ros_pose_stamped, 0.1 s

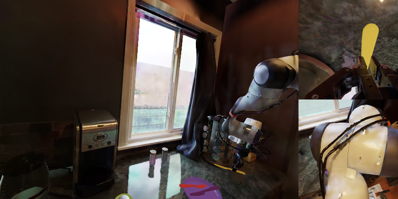R 372 -308 47, 13 10 -99, -58 82 0, 15. Camera 41 577 528, 86 -51 -10, -50 -86 8
pose: {position: {x: 0.3723, y: -0.3080, z: 0.0473}, orientation: {x: -0.301, y: 0.950, z: 0.026, w: 0.079}}
gripper: {position: 0.0155}

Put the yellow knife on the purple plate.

pose: {position: {x: 0.3715, y: -0.3063, z: 0.0498}, orientation: {x: -0.300, y: 0.950, z: 0.028, w: 0.082}}
gripper: {position: 0.0000}
